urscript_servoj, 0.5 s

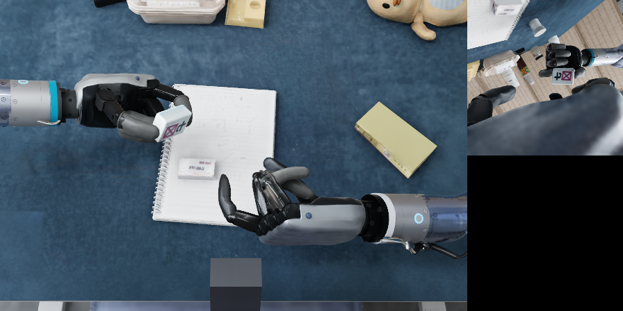R joints 39 -96 0 -66 -147 92 -81, 241 -19 203, 70 69 -18, -55 68 49, 68, tips 16 74 132, 18 130 151, -9 77 97, -18 85 78, -40 99 85. L joints -51 -73 2 -71 134 59 -131, 302 89 198, -57 -79 22, 63 -59 -50, 44, tips -18 87 114, -4 126 140, 9 86 83, 29 82 78, 45 94 67. Camera -2 1 705, 46 1 -89, 3 -100 1
servoj([0.6866, -1.6796, -0.0074, -1.1517, -2.5737, 1.6016, -1.4164]) # right
rq_move(78) # right
set_thumb([0.016, 0.074, 0.132]) # right
set_index([0.018, 0.130, 0.151]) # right
set_middle([-0.009, 0.077, 0.097]) # right
set_ring([-0.018, 0.085, 0.078]) # right
set_little([-0.040, 0.099, 0.085]) # right
servoj([-0.8851, -1.2717, 0.0323, -1.2448, 2.3335, 1.0369, -2.2835]) # left
rq_move(147) # left
set_thumb([-0.018, 0.087, 0.114]) # left
set_index([-0.004, 0.126, 0.140]) # left
set_middle([0.009, 0.086, 0.083]) # left
set_ring([0.029, 0.082, 0.078]) # left
set_little([0.045, 0.094, 0.067]) # left

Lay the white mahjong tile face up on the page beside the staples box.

servoj([0.6940, -1.7365, 0.0166, -1.1084, -2.5990, 1.6236, -1.4702]) # right
rq_move(85) # right
servoj([-0.9040, -1.3772, 0.0327, -1.1255, 2.3345, 1.1118, -2.3641]) # left
rq_move(255) # left
set_thumb([-0.018, 0.086, 0.114]) # left
